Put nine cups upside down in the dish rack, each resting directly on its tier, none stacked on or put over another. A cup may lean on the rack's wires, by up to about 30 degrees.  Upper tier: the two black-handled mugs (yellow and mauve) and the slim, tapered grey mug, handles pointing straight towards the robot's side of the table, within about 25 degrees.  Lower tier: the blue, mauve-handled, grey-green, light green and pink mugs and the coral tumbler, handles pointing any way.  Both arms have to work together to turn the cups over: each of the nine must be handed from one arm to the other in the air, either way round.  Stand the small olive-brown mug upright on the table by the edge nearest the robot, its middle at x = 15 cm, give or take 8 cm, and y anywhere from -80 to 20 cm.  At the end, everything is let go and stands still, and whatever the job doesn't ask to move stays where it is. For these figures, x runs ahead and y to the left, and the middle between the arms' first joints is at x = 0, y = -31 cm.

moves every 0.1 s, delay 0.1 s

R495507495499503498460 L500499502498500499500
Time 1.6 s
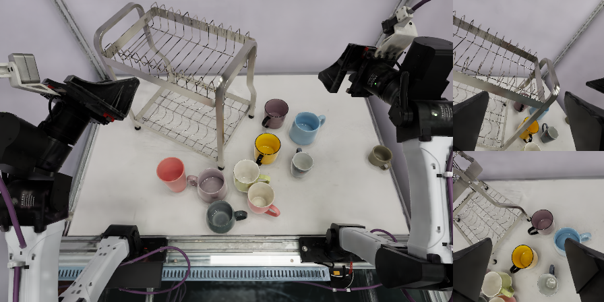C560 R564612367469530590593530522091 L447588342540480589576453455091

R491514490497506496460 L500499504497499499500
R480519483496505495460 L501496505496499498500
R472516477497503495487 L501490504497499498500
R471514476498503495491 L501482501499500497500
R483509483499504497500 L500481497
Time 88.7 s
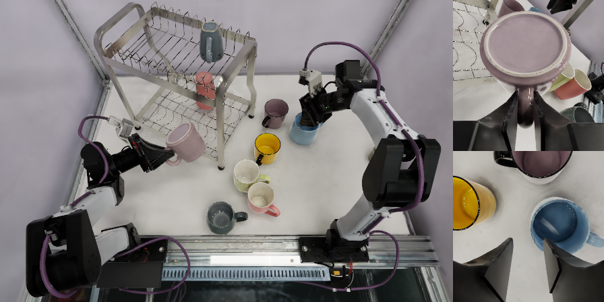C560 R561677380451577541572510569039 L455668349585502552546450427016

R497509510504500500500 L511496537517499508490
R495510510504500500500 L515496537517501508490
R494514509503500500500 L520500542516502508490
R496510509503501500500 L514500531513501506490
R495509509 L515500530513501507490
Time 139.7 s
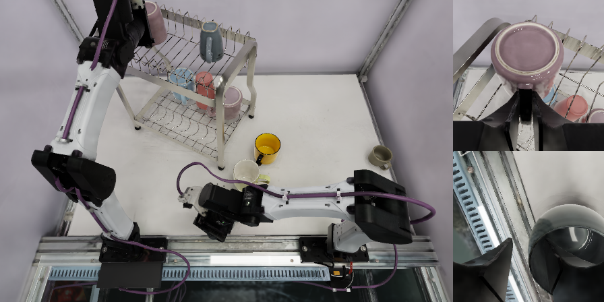C560 R484696294443582499532523592040 L441610414498527596600501502013

hold
hold
hold
R500499500500500500460 L499501501499500501524
R500499500500500500460 L499501501499500501524
R500499500500500500473 L499501501499500500522
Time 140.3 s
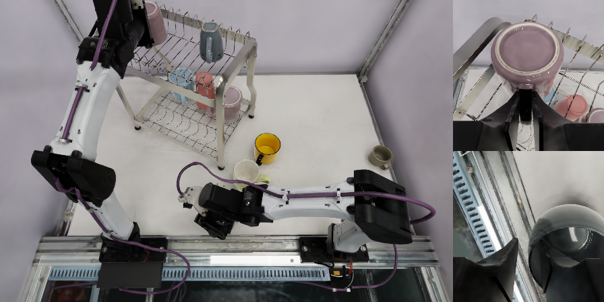C560 R484696294443582499532523592016 L441610413498527596600501502024

R500499500500500500495
R500499500500500500495
R500499500500500500495
L500503501
R504500499500500498495 L499503490497499501500
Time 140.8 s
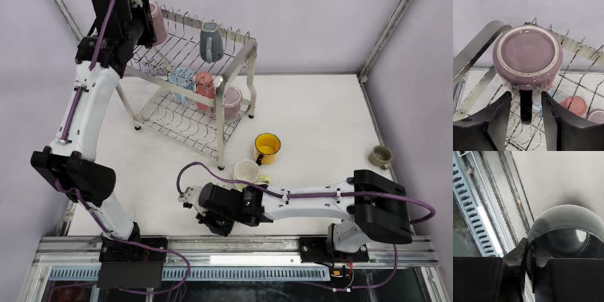C560 R484696294443582500532523592005 L441609413498526597600501502036

R507501498499500497495 L499502479494499501500
R508489497499500496495 L501492467495499499500
R509477496499500494495 L505480457497500496500
R506462497497503499495 L508474457500500492500
R496448498495506506495 L508475460501500489500
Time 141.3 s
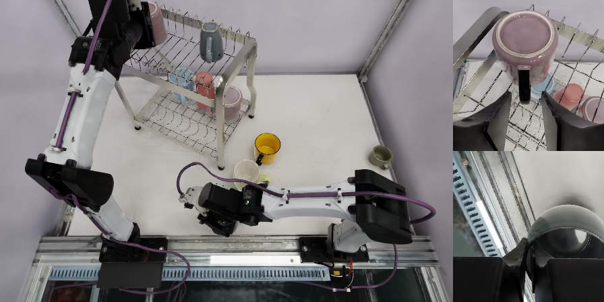C560 R487696293448586498534522592005 L442607405499530595600501500036

R489441499495508513495 L508484468500500489500
R490434503493510518495 L511494470497500487500
R491431506491513521495 L515500471496501485500
R493443507492511518495 L513504477496501487500
R496444511491513520495 L514505473496502485500
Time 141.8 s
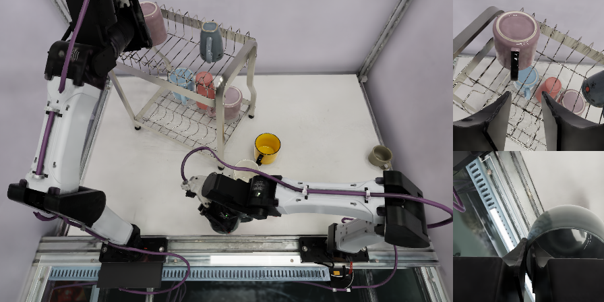C560 R486682294441581499541531586005 L446597392504527596599488500036

R499446512490513521495 L517508471496503483500
R503443516488515523495 L523514469494504480500
R507443519488517525495 L526514467494505478500
R507446518487517525495 L526514468495505477500
R506449517487516525495 L526516469495504476500
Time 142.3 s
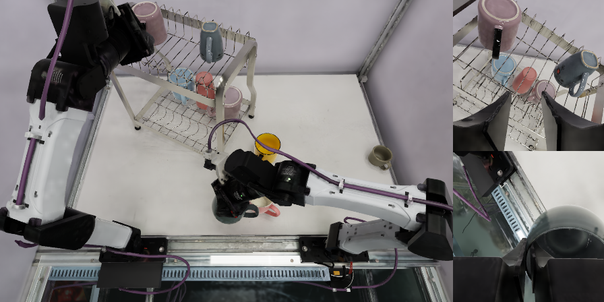C560 R490667301428569504550548572005 L451595379512525596595468496036

R506449518487516526495 L527517471495504475500
R506448519488516527495 L529515474496504474500
R507446520489516527495 L529515477497504474500
R507444521489516528495 L530516478497504474500
R507444521490515528495 L530517479498504473500
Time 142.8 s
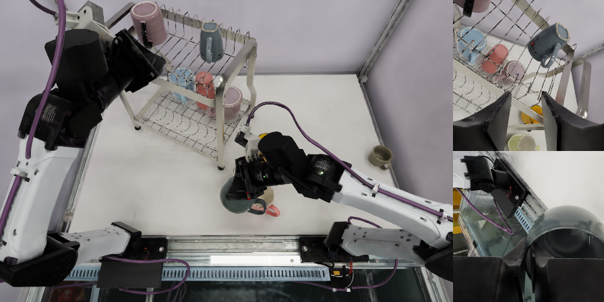C560 R497657309418555514555568548005 L459599364524524594582443493036

R508445521490515528495 L529516479498503473500
R509445521490515528495 L528516480498502473500
R510444521491515528495 L528514481498502473500
R511444521492515528495 L526514482498500472500
R512443521492516528495 L526516483498500472500
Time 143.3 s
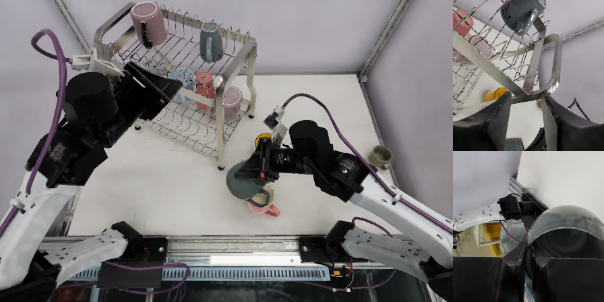C560 R503646319413540529547585523005 L469604351538517591561422489036

R513443521493516528495 L526516483498499472500
R514443522493516527495 L525515484498499472500
R515443523493516527495 L525514484498499472500
R516443523493517527495 L525514484498499472500
R517443523494517527495 L528515483497499472500
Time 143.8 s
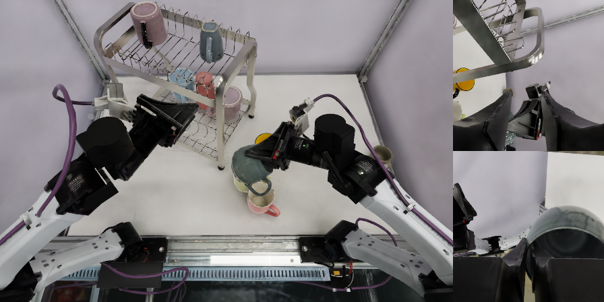C560 R510635329416528546530595498005 L480610339547506588534407488036

R518441523495518527495 L529515482497499472500
R514447517500514522495 L521511490497498479500
R514447517501514521495 L521512491497498480500
R515444516502513521495 L521512491497498481500
R516442516503513521495 L524518489497499483500
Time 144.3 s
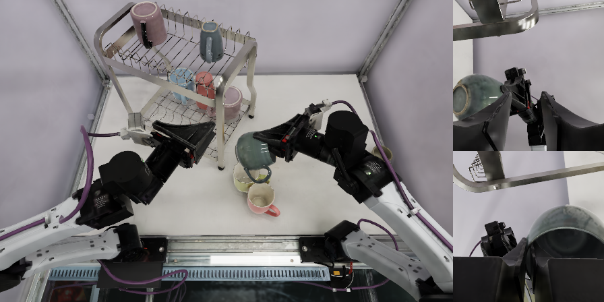C560 R515629336423522559512597480005 L489613330551494586507401490036

R515440514505512520495 L527522489497501488500
R512439510507510519495 L523519494497499490500
R510441507508508517495 L520518496497499492500
R510444506509507516495 L518519496498500495500
R509447505510506515495 L514518496498500496500
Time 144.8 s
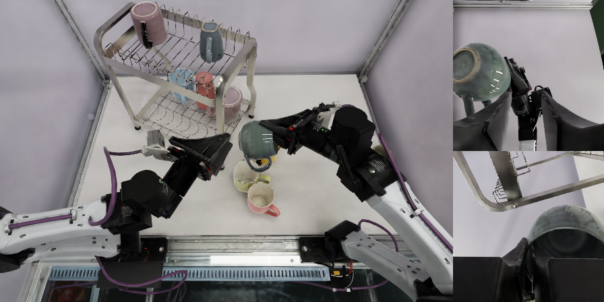C560 R519624342429520568499596471005 L498617325553489584492401492036

R508450504510505513495 L512518498498500497500
R507450503510505513495 L513520498
R507450502511504512495 L513523498498500500500
R507451502511504512495 L513523497
R506453502510504512495 L513524497498501501500
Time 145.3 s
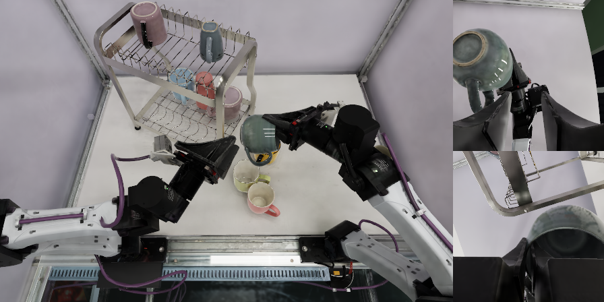C560 R521622343432518571493595470005 L501617323552485584485401493036

R505455501510503511495 L510523498
R505455500511502511495 L508522500
R504457499511502510495 L507522500499500504500
R503458499511501509495 L507522500499500504500
R503458499511501509495 L507523500499500505500
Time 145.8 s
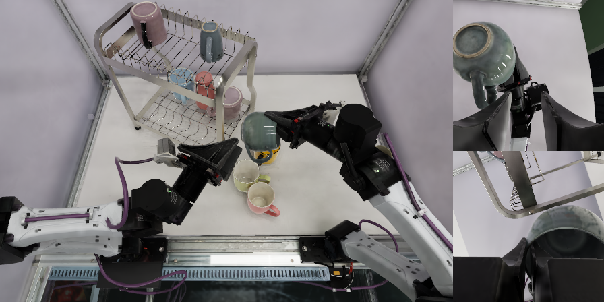C560 R522620344433517573491595469005 L502617322552484584481402493036

R503458498511501509495 L507524501499500506500
R503461498511501509495 L506521501499500505500
R502470499510501507495 L503511500499500503500
R502479499508500505495 L501503500
R502486498506500503495
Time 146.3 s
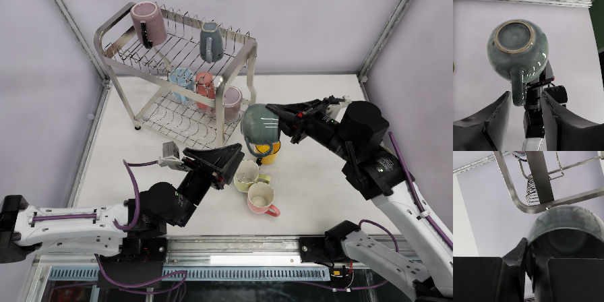C560 R522613344433509574485596475005 L504623323553487584486401494036

R501490498504500502495
R500495498
R499499498
hold
R499503500
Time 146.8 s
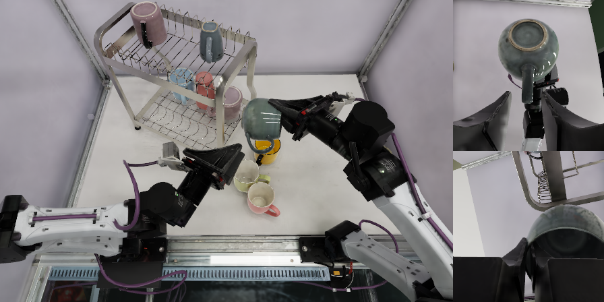C560 R523609344433503575482596480005 L504623322553487584486401494036

R500503501
R500503500
R500503500
R499503500
R500503501
R500503501
R500503500
R499503500
R500503500 L500498500
R500503501 L499498500
R500503500 L504496500501505499508
R500502500 L509495500502511499507
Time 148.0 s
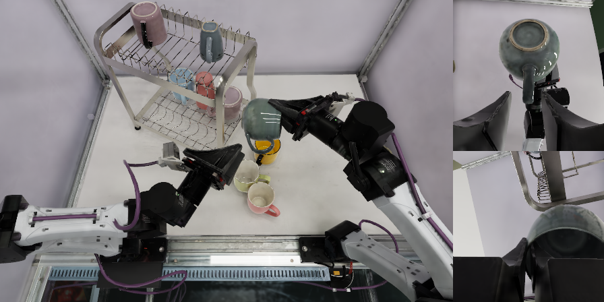C560 R523609344433504575482596479005 L504624322553488584486401494037

L516493504502510499506
L519492508501507498500
L521492507501505499500
L516495504501504499500
L512494503501503498500
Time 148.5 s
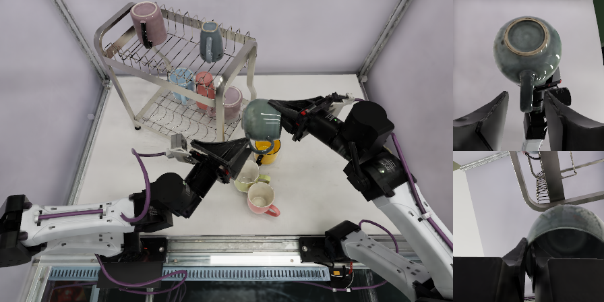C560 R523610344434504575483596479005 L509623326558488581487401495043

L510492502501503497500
L511491503501502497500
L511492503501502497500
L510492503501502497500
L510492503501502496500
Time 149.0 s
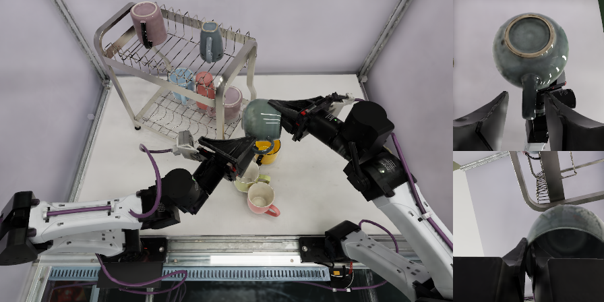C560 R523610344434504575483596479005 L513623327558489580488401495043

L509492503501502496500
L506492502501501496500
L504492501502501497500
L501491501502501496500
L501491500502501497500
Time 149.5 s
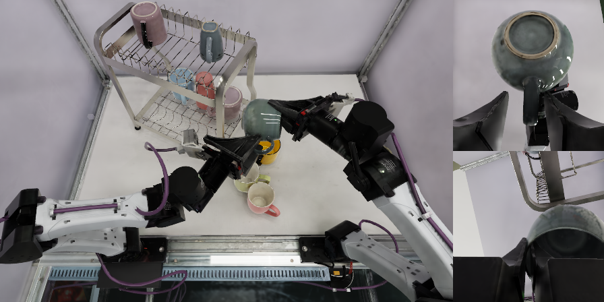C560 R523610344434504575483596479005 L515623328559489580488401495043

L501492500501501497500
L501493500501501497500
L501494500
L501497500
hold
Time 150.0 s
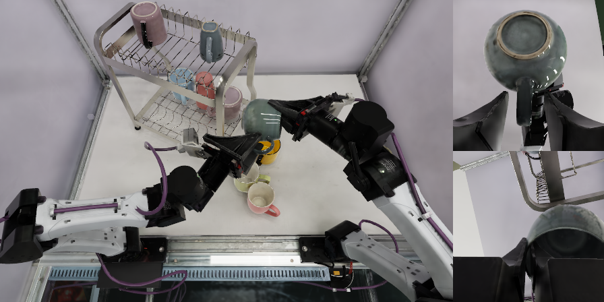C560 R523610344434504575483596479005 L515621328559487580485401495043

hold
hold
hold
hold
L500502501500500501460
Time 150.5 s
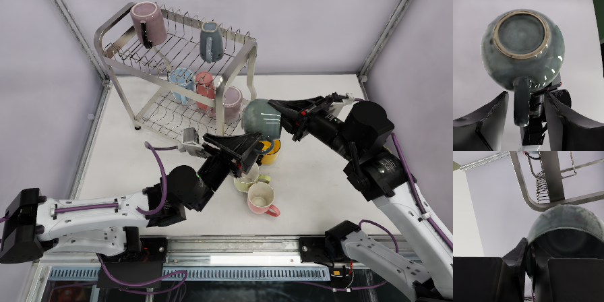C560 R523610344434504575483596479005 L515620327559486580484401494043

L500502501500500501460
L500502500500500501468
L499499501500500500486
L499499501500500499486
L499499500500500499486
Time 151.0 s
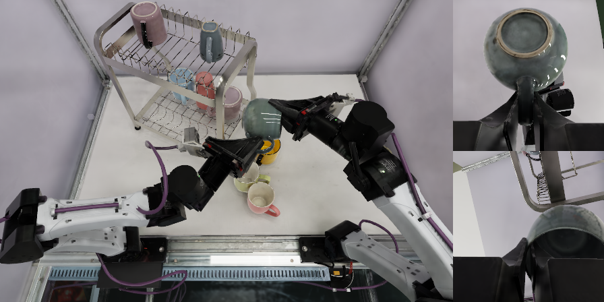C560 R523610345434504575482596478005 L516621328560487579486401494015

hold
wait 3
R499501499500499499535
R499501499500499499535
R499501500500500499530
R500505502 L499498500
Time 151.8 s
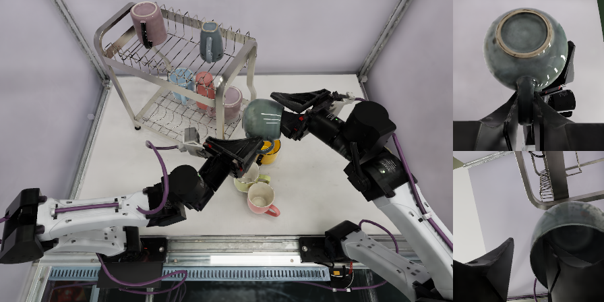C560 R523608344433502574481596480038 L516622328560487579486401494015

R500508503497501498500 L499497500
R500509504497501498500 L498497500
R500508503497501498500 L499497500
R503510496496497497500 L495497504
R506512489495493497500 L492496509500498499490
R518507484496492498500 L478498503503493500490
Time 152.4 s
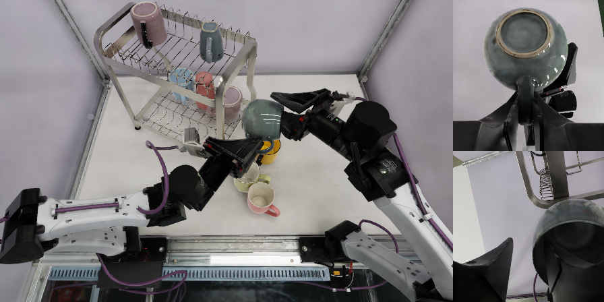C560 R523609343432503573482596480039 L515622328559488580487401495015

R529501480498492499500 L466498493505489500490
R526499479499493500500 L465498487506489500490
R522504478502490495500 L460494483507488500490
R518511478504488490500 L458493483508487500490
R519515480505488488500 L458499483507487501490
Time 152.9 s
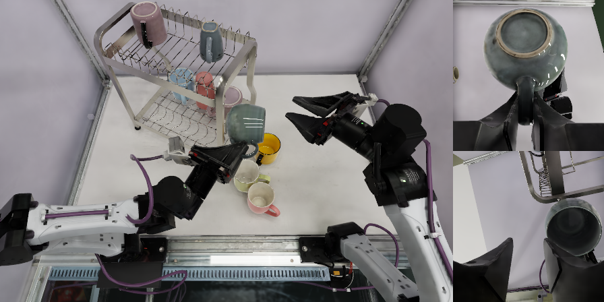C560 R534608339431504572485597481039 L505625326551486585490401489015

R516519484507489485500 L456505486507486504490
R508523485507488484500 L454508491507485505490
R503522487506489485500 L460509495506487506490
R498525490507488484500 L460513500506486508490
R496529492507488482500 L461516504506486510490
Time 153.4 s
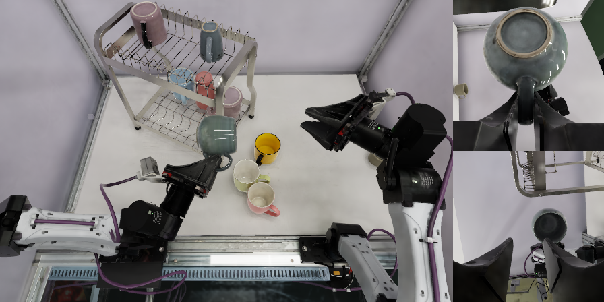C560 R541612336427509568504600491039 L490628321539480590494402481015

R496525494505490486500 L473515503505490510490
R494527493505489484500 L478520508504490514490
R491528492506488483500 L482521512504490516490
R488531491508486480500 L486530519502490521490
R485534491508485479500 L488535525501489524490
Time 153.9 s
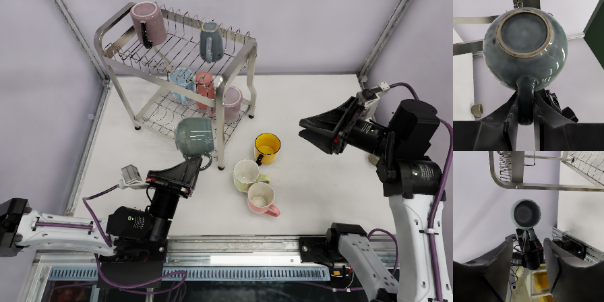C560 R540620334423518561524597502039 L478634324526479594505403477015

R486536493509487478500 L493536529499491526490
R487536494509488477500 L498540530497495529490
R487535495510488477500 L501543530496500532490
R488533496510489477500 L501543529494505532490
R493527498507492482500 L507535519494508525490
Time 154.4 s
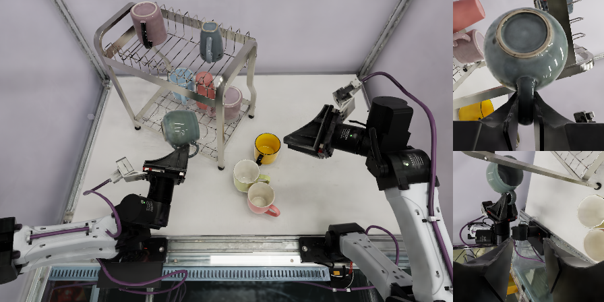C560 R533630331419531549546586521039 L468643338510485598530406483015

R493527498507492482500 L504533517493510524490
R492528498507492481500 L500530517492511524490
R492523497505493484500 L500522513493511519490
R491525497506492483500 L491518515494509519490
R492526498507492482500 L491515514494510520490
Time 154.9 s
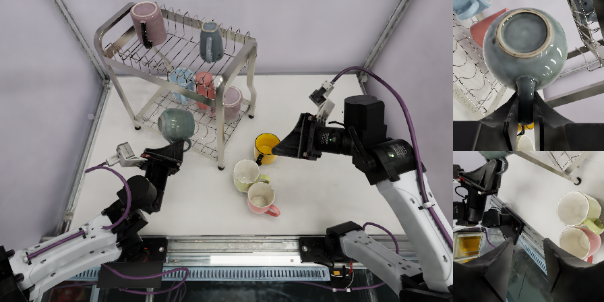C560 R528639331421544542559573535039 L462654347512495599552415490015

R488530496509490479500 L485513518494511523490
R487532495509489477500 L478510520495509524490
R488533497510489477500 L481505518496511525490
R489532499511489476500 L484503516496512525490
R489533500511489476500 L485502515496512525490
